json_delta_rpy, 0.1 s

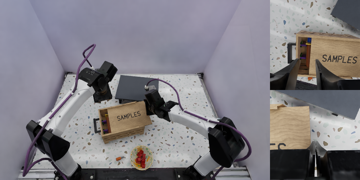R 342 -83 117, 66 17 -73, 22 -97 -2, 0. L 322 166 249, 46 16 -88, 31 -95 -1, 30. Camera -110 21 871, 62 -2 -78, -2 -100 2

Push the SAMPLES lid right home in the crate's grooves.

{"right": {"position": {"x": -0.9, "y": 1.5, "z": 0.6}, "rotation": {"roll": -0.1, "pitch": 0.0, "yaw": 0.0}}}
